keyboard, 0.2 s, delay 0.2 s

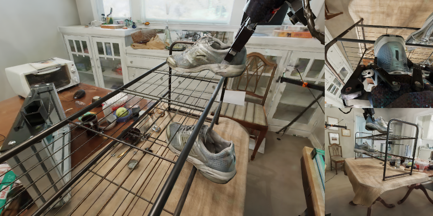R 209 122 516, -28 92 28, -44 14 -89, 70. Camera 543, 0 52 85, 100 0 0

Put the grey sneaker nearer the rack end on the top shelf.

> a7 f11 w4 x40
